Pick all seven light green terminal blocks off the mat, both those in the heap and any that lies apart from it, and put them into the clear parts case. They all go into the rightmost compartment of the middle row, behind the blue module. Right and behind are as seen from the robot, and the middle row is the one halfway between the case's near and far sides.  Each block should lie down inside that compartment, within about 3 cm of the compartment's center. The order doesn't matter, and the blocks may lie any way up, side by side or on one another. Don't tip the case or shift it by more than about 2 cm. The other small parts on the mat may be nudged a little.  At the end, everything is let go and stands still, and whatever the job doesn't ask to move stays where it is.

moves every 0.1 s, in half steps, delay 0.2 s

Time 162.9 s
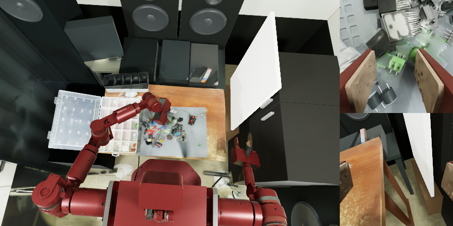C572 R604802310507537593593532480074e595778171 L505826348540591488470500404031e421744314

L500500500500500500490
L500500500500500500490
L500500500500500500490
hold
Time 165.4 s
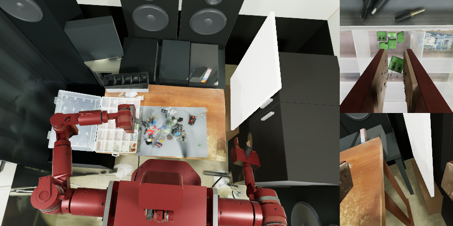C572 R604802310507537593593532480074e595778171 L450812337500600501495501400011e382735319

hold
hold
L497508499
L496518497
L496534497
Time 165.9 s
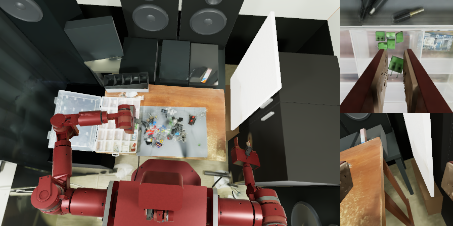C572 R604802310507537593593532480074e595778171 L450813336500600501495501400011e381736319

L494548497
L495540496
L498528497
L500516500498500501514
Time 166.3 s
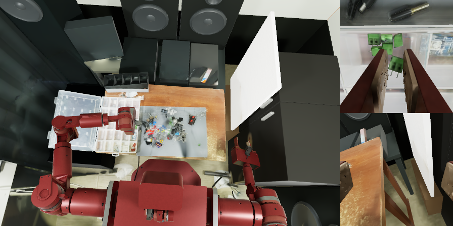C572 R604802310507537593593532480074e595778171 L450820336500600501495501400011e381739317

L500508500498500501505
L500502500500500500495
hold
hold
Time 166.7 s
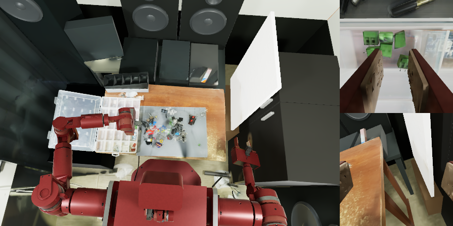C572 R604802310507537593593532480074e595778171 L449823336499600501496501400019e381741317

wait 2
L500480500
L500462500
L522442494500500496500
L544424489502498492500
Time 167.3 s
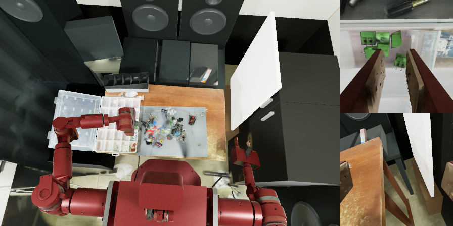C572 R604802310507537593593532480074e595778171 L449821336499600500495500400016e381740317

L586454477503496485500
L616494470501494481500
L626506464501494481529e572542494
L626506466503494480529e574548489
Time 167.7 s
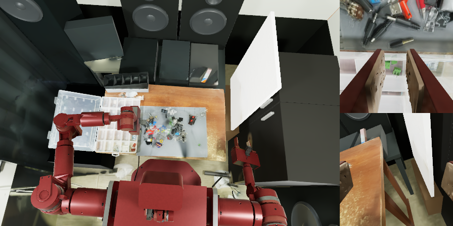C572 R604802310507537593593532480074e595778171 L462810333508600502498502400016e386737319

L626508464502496478506
L628508463502496478500
L628504463501494481500
L628504463500494479500
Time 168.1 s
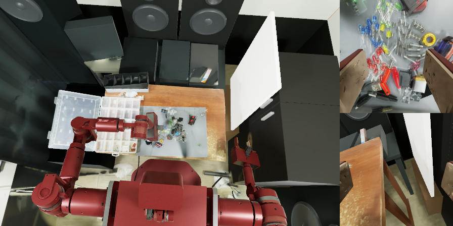C572 R604802310507537593593532480074e595778171 L490811325523597504503503400045e402745317

L625504462500496479500e575536467
L627506461500496479500e581536460
L626508459500494479500
L626506464500494479500
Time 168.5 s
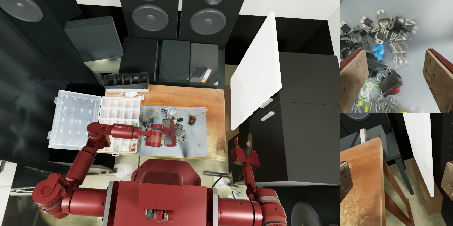C572 R604802310507537593593532480074e595778171 L513812319535593505507503400045e416750313

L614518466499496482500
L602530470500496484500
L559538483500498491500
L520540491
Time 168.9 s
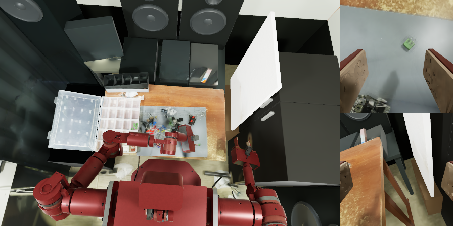C572 R604802310507537593593532480074e595778171 L543815311550586507513501401045e434755303

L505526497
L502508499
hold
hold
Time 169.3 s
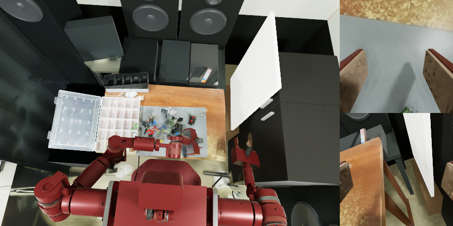C572 R604802310507537593593532480074e595778171 L548822309552585508513501401045e439757298

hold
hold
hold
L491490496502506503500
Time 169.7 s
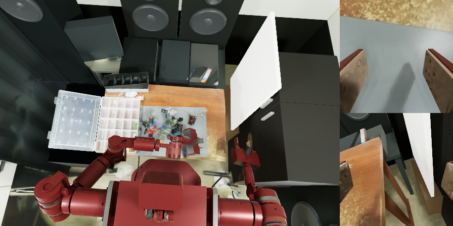C572 R604802310507537593593532480074e595778171 L548822309552585508513501401045e439757298

L483480494502512508500
L464486488503528517500
L446496482505542525500
L441498480503544526500
L441500480500544525500e509456520
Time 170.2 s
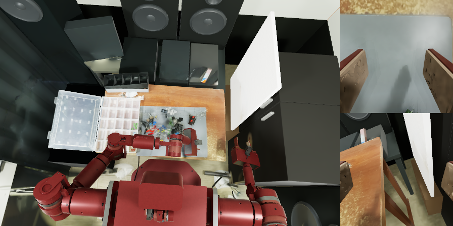C572 R604802310507537593593532480074e595778171 L545820306547588503500503400045e439754301

L457506485499534519500e510468513
L474514494500520512500
L486510496498508505500
L497502499
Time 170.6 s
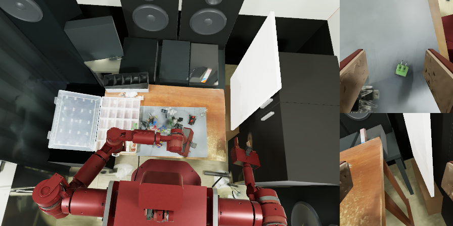C572 R604802310507537593593532480074e595778171 L533820303531595492469502405045e440746305

hold
hold
hold
hold
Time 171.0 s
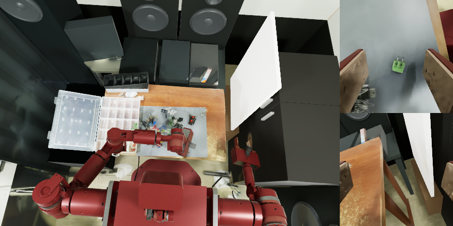C572 R604802310507537593593532480074e595778171 L532821303528596490466501406045e440746305

L498502501499504498481
L498504501498506497481
L499506498498504497493
L500506500498506497500
L500504500498506497500
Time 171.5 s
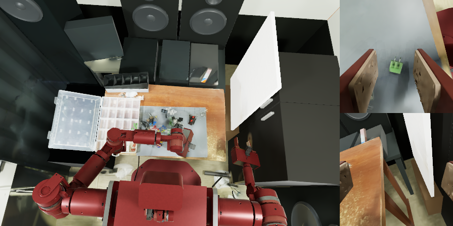C572 R604802310507537593593532480074e595778171 L531822302528595489463500407028e440746304

L498504501498506497500
L498504501500506496500e495494507
L500504500500506496500e495492507
L498504501498506497500
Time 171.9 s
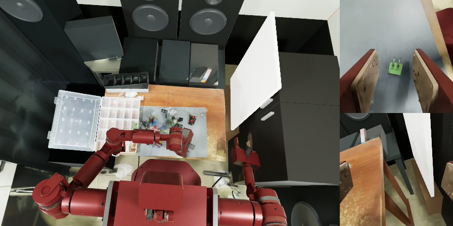C572 R604802310507537593593532480074e595778171 L531823302530594487459500409026e439747305

L498506501498506497500
L500504500498506497500
L500504500498506497500
hold
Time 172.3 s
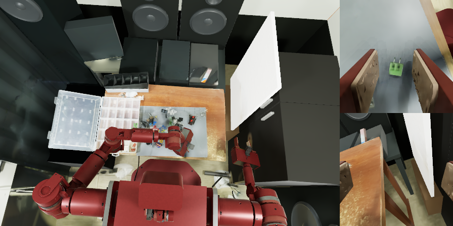C572 R604802310507537593593532480074e595778171 L531823302532594485456501410026e437747306

L500504500
L500504500
L500504500
L500506500e500490504
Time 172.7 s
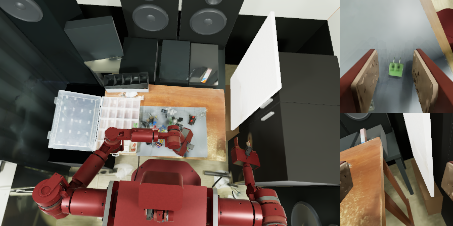C572 R604802310507537593593532480074e595778171 L531824302533593483454500411026e437748306

L500506500e500490504
L498504501
L500504500
L500504500
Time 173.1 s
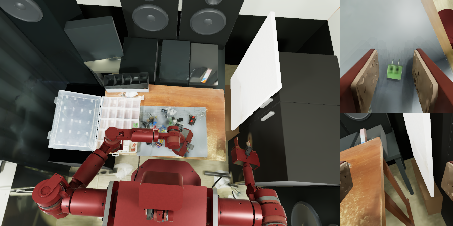C572 R604802310507537593593532480074e595778171 L531826302533593483454500411026e437747306

L500504500
L501504502
L501504502
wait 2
L500500500500502500474
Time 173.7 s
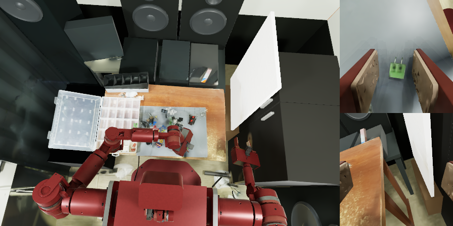C572 R604802310507537593593532480074e595778171 L531826302533593483454500411026e437747306

L498500501500502500474
L500500500500500500490
L500500500500500500490
L500500500500500500490
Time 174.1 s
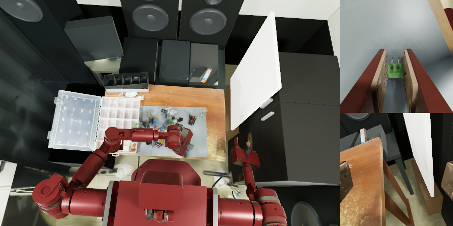C572 R604802310507537593593532480074e595778171 L531827303533593483454500411011e437747306

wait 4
L500482500
L498466501
L476442511502496503490
L455424523501492506490
L422446541502488512490
L396478551503484517490
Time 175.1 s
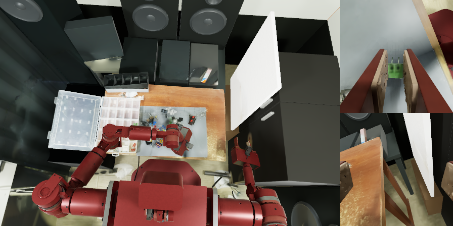C572 R604802310507537593593532480074e595778171 L528818303532593484455499411011e434743309

L387492556504482516490
L387494556504482516490
L385494557505482518490e425502517
L386494555505482518490e428506511
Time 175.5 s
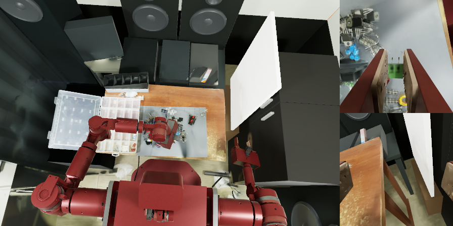C572 R604802310507537593593532480074e595778171 L509813312524596488465497406011e421738317

L385496553504480516490
L384496555504480516490
L384496555507482517490
L388494554507482517490
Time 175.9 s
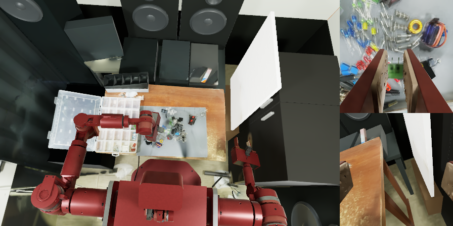C572 R604802310507537593593532480074e595778171 L482812325511599494481496402011e403738320

L393500551504484511490e432508492
L405508547504488507490e433518487
L432512531502494503490
L456510520
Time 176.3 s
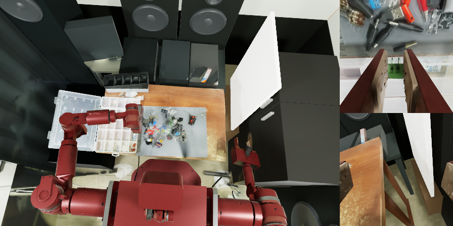C572 R604802310507537593593532480074e595778171 L461810336502600499492499400011e390736320

L478506510
L497502502
hold
hold
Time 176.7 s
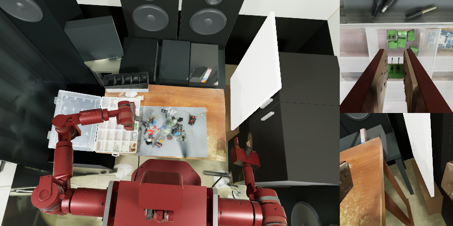C572 R604802310507537593593532480074e595778171 L450813340500600500495500400011e382738318

L500510496
L499518494
L497536495
L495550496
L497544495
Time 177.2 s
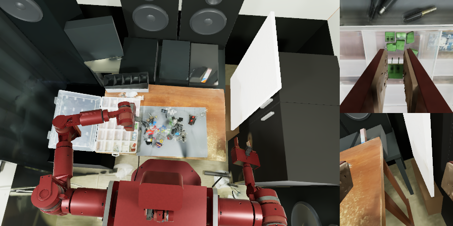C572 R604802310507537593593532480074e595778171 L450814340500600500495500400011e382739318

L497530499
L498516501501500502514
L500508500500500500505
L502502499500500500495
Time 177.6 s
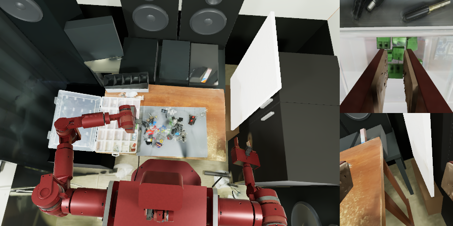C572 R604802310507537593593532480074e595778171 L450823339500600500495500400015e382743316

hold
hold
hold
L500482500
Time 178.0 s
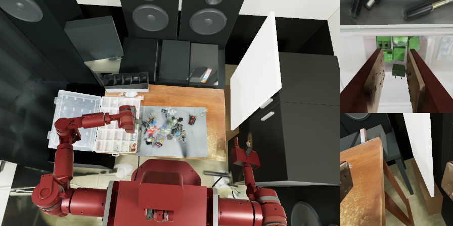C572 R604802310507537593593532480074e595778171 L449824339500600500495500400016e382743316

L500462500
L498434501
L497412499
L497428499500500500540
L497448499500500500540
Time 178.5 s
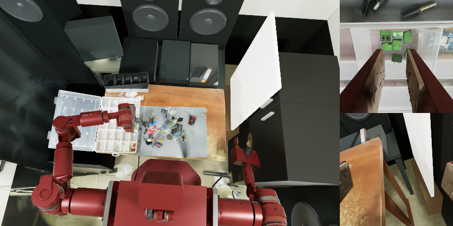C572 R604802310507537593593532480074e595778171 L449816339499600500495500400016e382740318

L497474499500500500519e496498500
L500494500e498508497
hold
hold
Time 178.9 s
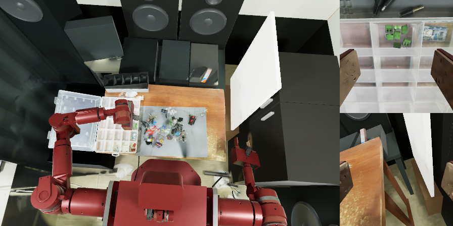C572 R604802310507537593593532480074e595778171 L449804339500600500495500400059e381734319

hold
hold
hold
hold
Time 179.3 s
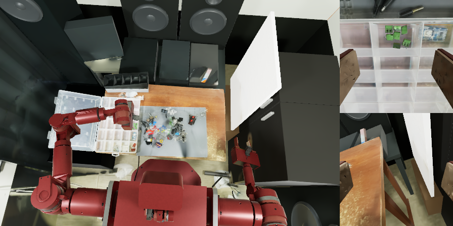C572 R604802310507537593593532480074e595778171 L449804339500600500495500400060e381735319

hold
hold
hold
hold
